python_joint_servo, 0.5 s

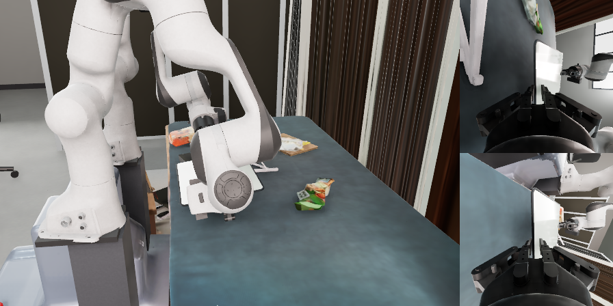R joints -6 18 -32 -141 52 98 50, 337 -315 104, 3 87 -49, -14 49 86, 16. L joints -20 6 0 -158 -109 125 37, 327 -30 100, 11 -87 -48, -9 -49 87, 17. Camera 249 -1242 591, 11 92 -37, 99 -12 -1
right.servo_j([-0.113, 0.317, -0.557, -2.458, 0.910, 1.709, 0.874])
right.gripper.move(0.016)
left.servo_j([-0.356, 0.112, 0.004, -2.764, -1.900, 2.183, 0.650])
left.gripper.move(0.017)

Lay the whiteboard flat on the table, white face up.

right.servo_j([-0.178, 0.594, -0.525, -2.262, 0.905, 1.657, 0.892])
right.gripper.move(0.000)
left.servo_j([-0.397, 0.363, -0.041, -2.610, -1.962, 2.177, 0.605])
left.gripper.move(0.000)
